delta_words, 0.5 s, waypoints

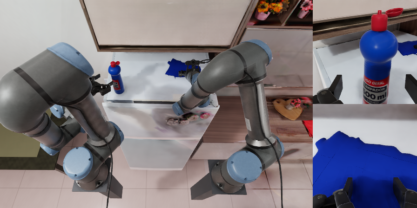R 223 931 851, -5 61 79, 100 0 7, 60. L -259 782 654, 53 26 81, 84 0 -55, 87. Camera 947, 2 85 53, 100 -2 0

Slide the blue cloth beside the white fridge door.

R left 7 down 2 near 7 tipaway 0 close 1 L left 4 up 2 near 5 ccw 1 open 1
